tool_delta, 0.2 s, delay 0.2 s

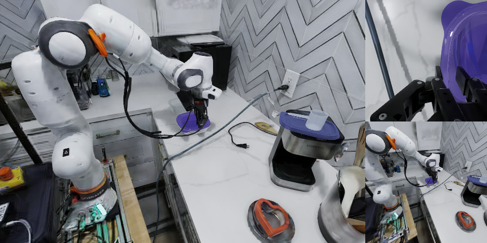R 74 528 725, -1 100 0, -28 -1 96, 25. Camera 602, -1 57 82, 100 2 0

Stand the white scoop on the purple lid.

R471444416500492513501
